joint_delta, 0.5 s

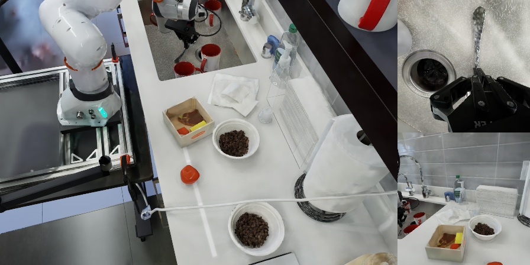R joints 27 58 17 -105 -34 155 18, 399 418 -152, -4 -4 -100, -76 65 1, 7. Camera 181 -791 942, 12 53 -84, 97 -22 0

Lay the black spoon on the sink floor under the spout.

R500500501500500500500511
